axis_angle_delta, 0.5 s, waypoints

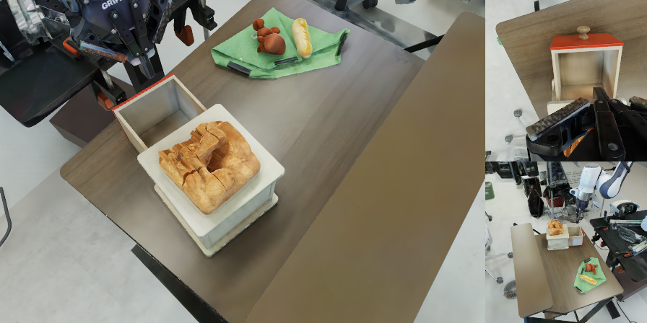R 511 -115 183, 16 -2 -99, 16 99 1, 0. Camera 820 -266 535, -30 34 -89, 74 67 1

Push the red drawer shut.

position: -8.8 1.1 -6.0; rotation: 0.14 0.99 0.06 9.6; gripper: 0.0
